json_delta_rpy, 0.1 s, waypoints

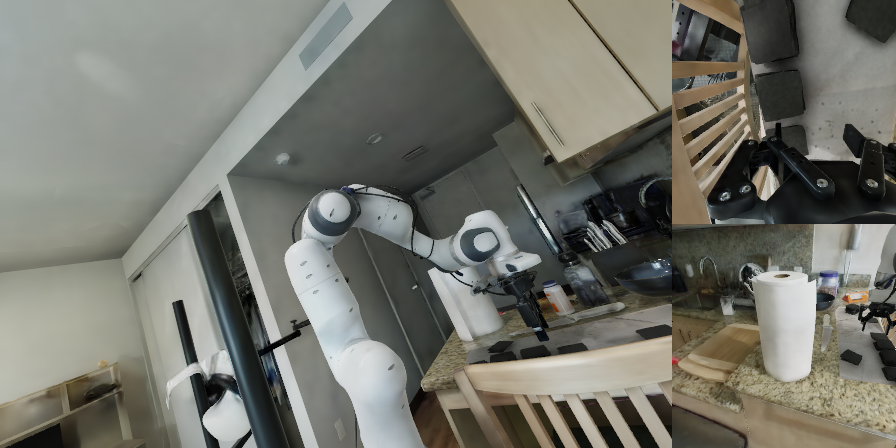R 477 -39 47, -1 0 -100, 88 48 -1, 75. Camera -203 -599 346, 41 89 22, 87 -31 -38

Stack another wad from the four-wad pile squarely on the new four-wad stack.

{"arm": {"position": {"x": -5.4, "y": 31.8, "z": 3.2}, "rotation": {"roll": 0.1, "pitch": -0.4, "yaw": -4.1}, "grip": 0.83}}
